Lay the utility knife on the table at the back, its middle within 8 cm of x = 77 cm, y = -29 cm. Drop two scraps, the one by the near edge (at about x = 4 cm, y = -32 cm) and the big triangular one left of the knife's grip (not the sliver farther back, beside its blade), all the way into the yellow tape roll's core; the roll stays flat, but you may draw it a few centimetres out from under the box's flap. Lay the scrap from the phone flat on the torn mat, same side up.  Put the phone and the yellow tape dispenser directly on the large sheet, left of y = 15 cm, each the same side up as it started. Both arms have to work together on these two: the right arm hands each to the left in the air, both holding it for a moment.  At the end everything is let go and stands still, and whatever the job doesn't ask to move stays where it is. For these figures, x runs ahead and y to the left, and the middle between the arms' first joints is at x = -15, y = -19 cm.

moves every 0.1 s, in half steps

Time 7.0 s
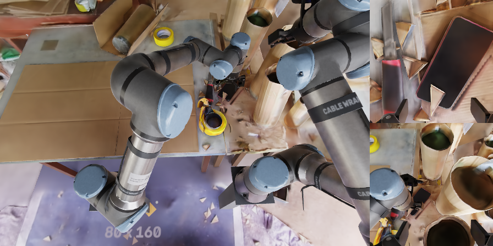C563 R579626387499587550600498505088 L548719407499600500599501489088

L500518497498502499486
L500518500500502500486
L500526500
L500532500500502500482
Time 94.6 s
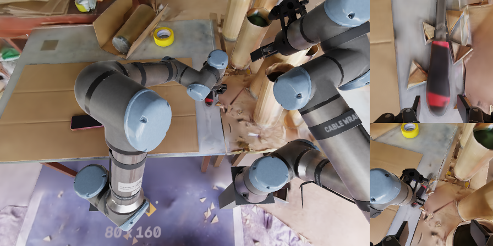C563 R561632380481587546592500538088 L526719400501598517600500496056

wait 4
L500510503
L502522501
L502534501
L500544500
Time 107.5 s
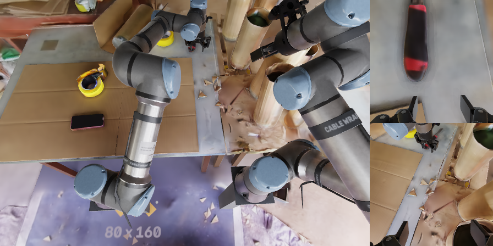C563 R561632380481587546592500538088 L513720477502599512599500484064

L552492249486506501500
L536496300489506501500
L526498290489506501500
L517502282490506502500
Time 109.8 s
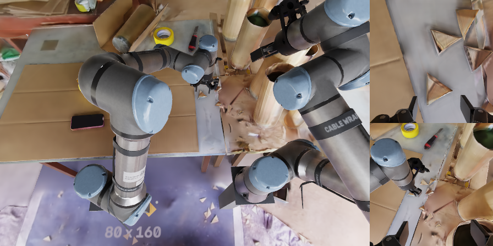C563 R561632380481587546592500538087 L518722408500600500598500479064

L498546499500496500494
L498546499
L500538497
L500532497
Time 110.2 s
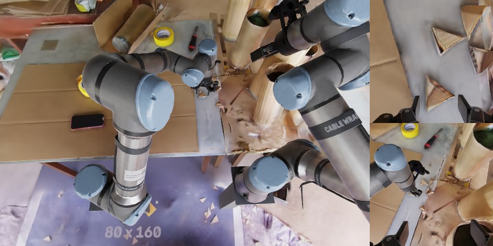C563 R561632380481587546592500538087 L518727408500600501598500480058

L500526497
L500522497
L498520499
L498516499
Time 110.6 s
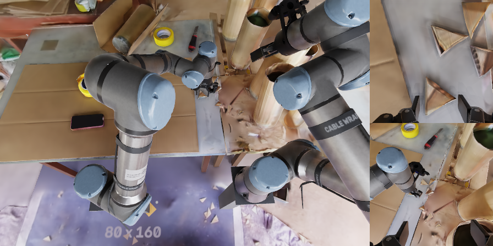C563 R561632380481587546592500538087 L518729408500600501598500481058

L497512497
L497508497497500500460
L497506497497500500460
L498506499499500502460
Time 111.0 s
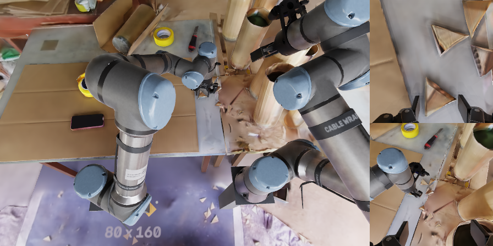C563 R561632380481587546592500538087 L518730408500600500598500481052

L498506499
L499504502500500500460
L499502502500500500465
L498502499500500500465
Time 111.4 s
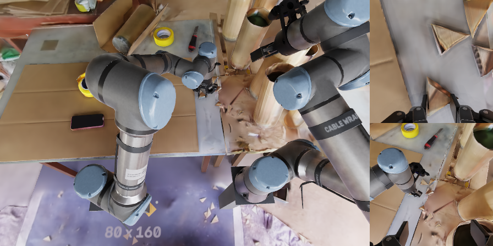C563 R561632380481587546592500538087 L518730408500600500598500481035

L498502499500500500465
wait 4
L498492499
L498480499
L498468499
L500458500
L500450503
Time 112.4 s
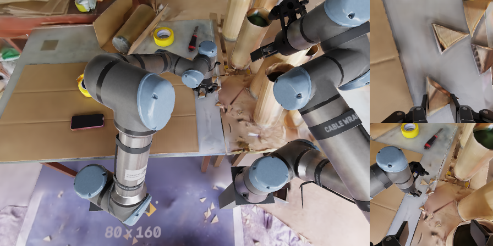C563 R561632380481587546592500538087 L517728407500600499598500481035

L500448503
L500458503
L500470503
L502480501
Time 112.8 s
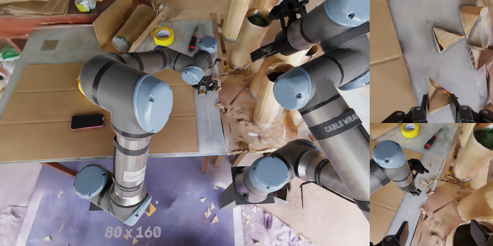C563 R561632380481587546592500538087 L517724408500600499598500481035

L502486501
L502490501
L502492501
L502494501
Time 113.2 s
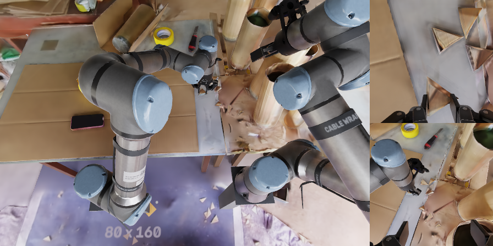C563 R561632380481587546592500538087 L518722408500600500598500481035

L502496501
hold
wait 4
L498500512500498500490
L494496546503492503490
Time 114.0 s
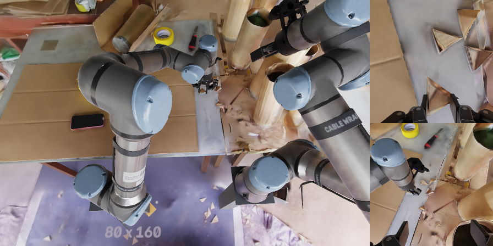C563 R561632380481587546592500538087 L518722408500600500598500481035

L488492598507482503490
L474488659513470506490
L458484718519456508490
L437478768525446510490
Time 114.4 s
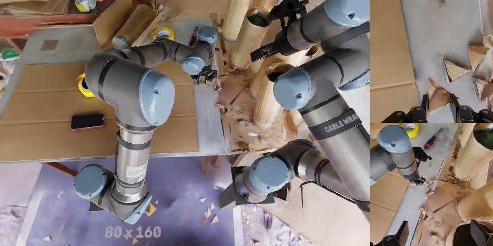C563 R561632380481587546592500538087 L516720425498600505600502492035

L444484719519454508490
L423482744524448509490
L402480761527442509490
L415486709521452506490
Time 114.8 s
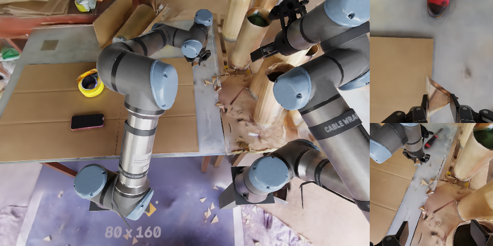C563 R561632380481587546592500538087 L508717455492599514599506514035

L389484732525446507490
L366484739527440509490
L388488690522452508490
L366486698525446507490
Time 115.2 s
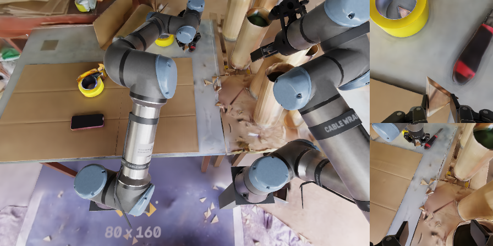C563 R561632380481587546592500538087 L494714482485596522593506536035

L352488692525446507490
L338488688528444507490
L338490672526444506490
L351492642523452506490
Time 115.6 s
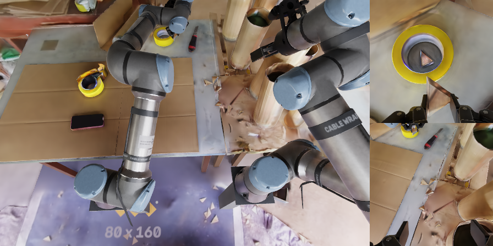C563 R561632380481587546592500538087 L477712504477593529582503557035

L384496602517462504490
L422500565510476503490
L453502536506486502490
L473506517502492501490
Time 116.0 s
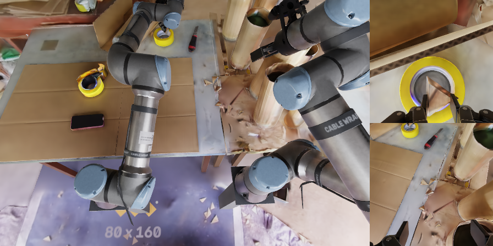C563 R561632380481587546592500538087 L466711514472591531575500566035

L487506507
L492508504
L494508501
L496506499
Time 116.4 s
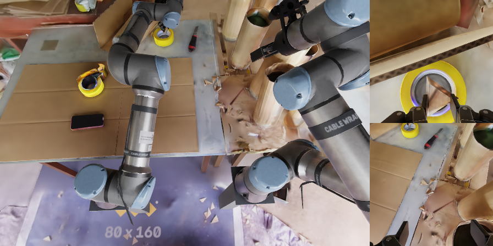C563 R561632380481587546592500538087 L465711515472591531574500567035

L497506500
hold
hold
hold
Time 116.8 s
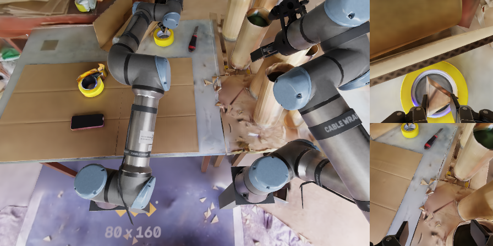C563 R561632380481587546592500538087 L465712515471591530574501567035

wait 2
L499506502
L496516505
L495518506
L494526508
L491526508
L492526509
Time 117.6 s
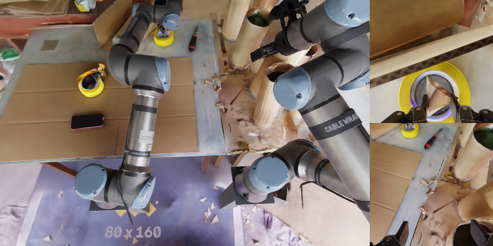C563 R561632380481587546592500538087 L464715515471591530574501567035

L494520508
L494518508
L495518506
L496512505501500498521
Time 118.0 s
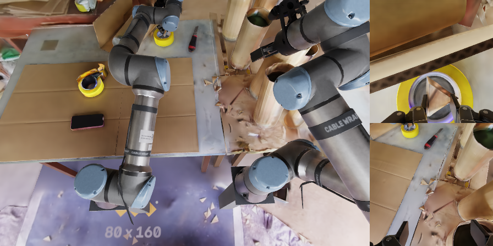C563 R561632380481587546592500538087 L463717516471591530574501567035

L497508503501500498521
L499506502501502498521
L500506500500502500521
L500502500500500500519
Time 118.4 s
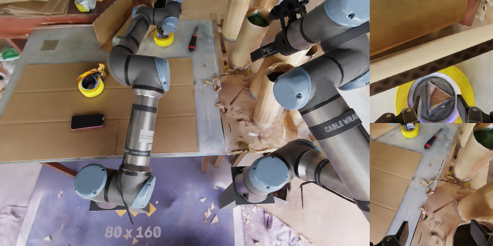C563 R561632380481587546592500538087 L463719517472591531574500567055

hold
hold
hold
hold
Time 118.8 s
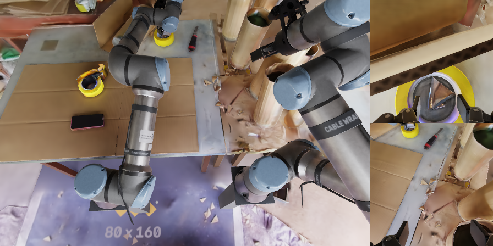C563 R561632380481587546592500538087 L463718517472591531574500567056

hold
hold
hold
hold
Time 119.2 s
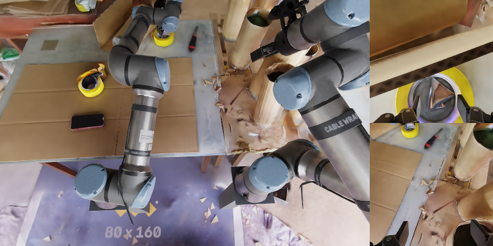C563 R561632380481587546592500538087 L463718517472591531574500568056

L505492497
L508482493
L510472490
L513460487
L509464489
L508476491
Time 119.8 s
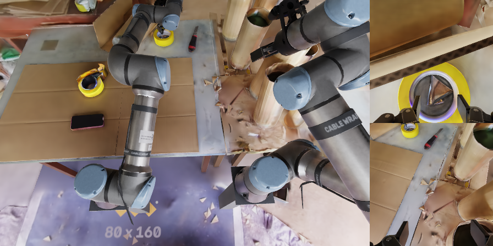C563 R561632380481587546592500538087 L464714515472591531574500568056

L504486495
L503492497
L501494498
hold
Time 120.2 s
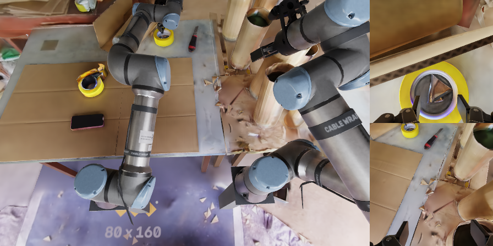C563 R561632380481587546592500538087 L464713515472591531574500567056

hold
hold
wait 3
L512476482
L540418437
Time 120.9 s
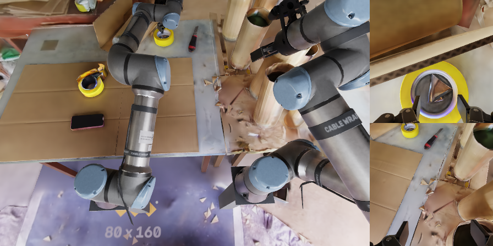C563 R561632380481587546592500538087 L465712514472591531574500567056

L565366388
L569352373
L554382395
L533422427
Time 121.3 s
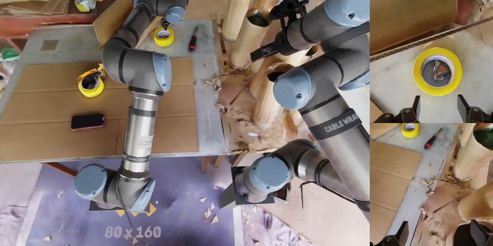C563 R561632380481587546592500538087 L472697502472591531574500567056

L518458458
L509480479
L503492490
L501496496
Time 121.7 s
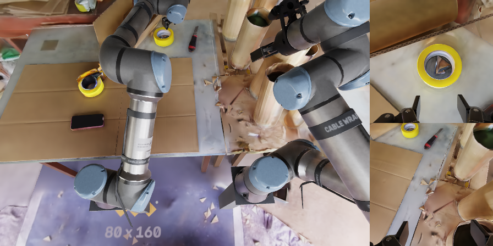C563 R561632380481587546592500538087 L474693498472591531574500567056

hold
hold
hold
hold
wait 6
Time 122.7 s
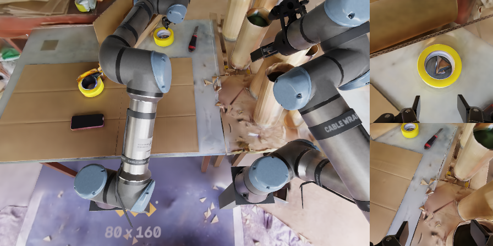C563 R561632380481587546592500538087 L474692498472591531574500567056

hold
hold
hold
hold
hold
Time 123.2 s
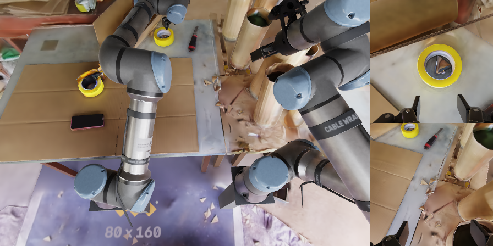C563 R561632380481587546592500538087 L474693498472591531574500567056

done
